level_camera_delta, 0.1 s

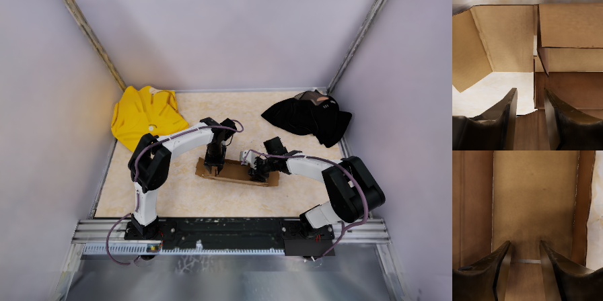R 87 834 338, -70 72 6, 11 2 99, 33. L -76 803 349, -3 100 -5, 99 2 -15, 28. Camera 855, -3 87 49, 100 3 0

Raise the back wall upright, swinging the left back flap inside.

R516519485493503492499 L501500501504499499499
